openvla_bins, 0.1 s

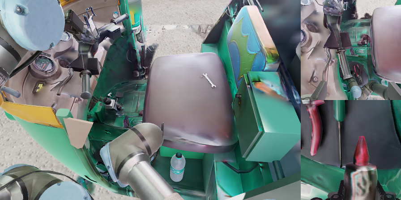R -243 306 1307, -18 10 98, -87 44 -21, 43. L -238 -173 582, 8 21 97, 100 5 -9, 87. Camera 840, -5 -67 -74

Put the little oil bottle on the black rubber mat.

126 129 136 120 136 125 7 128 128 128 128 128 128 255
